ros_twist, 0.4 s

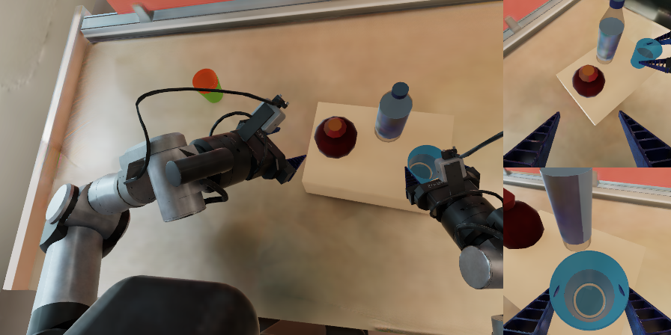R 422 -343 179, 81 30 -50, 35 -94 0, 74. L 419 -64 331, 48 -52 -71, -74 -67 0, 80. Camera 159 -167 993, 29 25 -92, 7 -97 -24

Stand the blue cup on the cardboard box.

right_twist: {linear: {x: 0.000, y: -0.002, z: 0.001}, angular: {x: 0.00, y: -0.01, z: 0.00}}
right_gripper: {position: 0.071}
left_twist: {linear: {x: 0.000, y: 0.000, z: 0.000}, angular: {x: 0.00, y: 0.00, z: 0.00}}
left_gripper: {position: 0.081}
